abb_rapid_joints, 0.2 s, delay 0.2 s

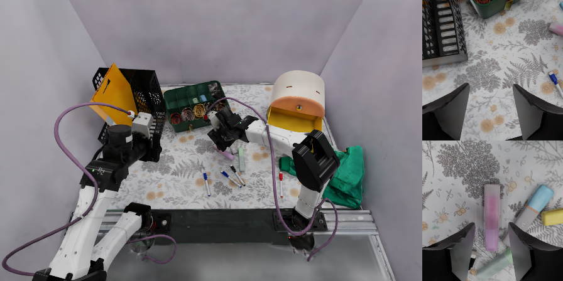R joints 42 107 77 -28 -4 -6, 323 -8 70, 35 40 -85, 76 -65 1, 44. L joints -12 43 53 -46 3 2, 228 250 221, 78 -21 -59, -26 -97 0, 58. Camera -129 24 849, 52 2 -86, 0 -100 -2
T_ROB_R: MoveAbsJ [41.8,106.6,76.9,-28.3,-4.5,-6.3], vmax, fine, tool0;
T_ROB_R: g_MoveTo 43.7;
T_ROB_L: MoveAbsJ [-12.1,43.3,53.4,-46.4,2.8,2.1], vmax, fine, tool0;
T_ROB_L: g_MoveTo 57.5;

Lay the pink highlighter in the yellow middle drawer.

T_ROB_R: MoveAbsJ [42.2,110.4,72.6,-22.7,-3.3,-4.7], vmax, fine, tool0;
T_ROB_R: g_MoveTo 44.4;
T_ROB_L: g_MoveTo 57.3;
